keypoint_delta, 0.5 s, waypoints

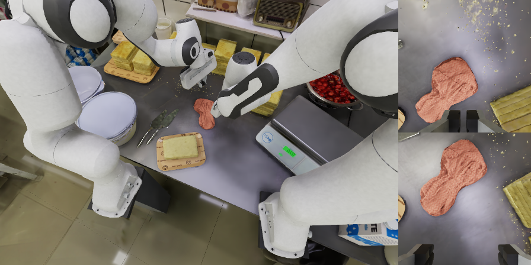R 118 668 484, -5 100 6, 73 0 69, 61. L 6 662 622, 23 95 -19, 69 -2 72, 6. Camera 802, -1 88 47, 100 2 0

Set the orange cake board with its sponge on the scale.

R453523438488502509517500502 L469522467504502509473503494
